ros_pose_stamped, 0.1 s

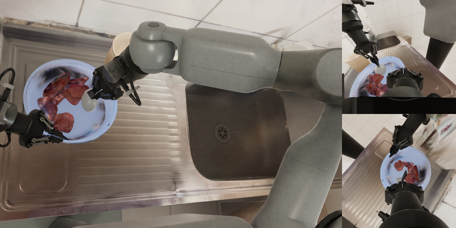R 407 24 219, -7 17 -98, 80 60 5, 6. L 285 95 209, -16 -81 -57, -95 29 -14, 5. Camera 139 213 1020, 25 -46 -85, -7 -89 46
right_pose: {position: {x: 0.4067, y: 0.0244, z: 0.2192}, orientation: {x: -0.445, y: -0.891, z: -0.060, w: 0.069}}
right_gripper: {position: 0.0056}
left_pose: {position: {x: 0.2852, y: 0.0945, z: 0.2092}, orientation: {x: 0.498, y: -0.731, z: 0.326, w: 0.333}}
left_gripper: {position: 0.0053}

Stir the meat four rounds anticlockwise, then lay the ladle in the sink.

right_pose: {position: {x: 0.4197, y: 0.0243, z: 0.2186}, orientation: {x: -0.446, y: -0.887, z: -0.096, w: 0.069}}
right_gripper: {position: 0.0000}
left_pose: {position: {x: 0.2850, y: 0.0946, z: 0.2092}, orientation: {x: 0.498, y: -0.732, z: 0.325, w: 0.333}}
left_gripper: {position: 0.0000}
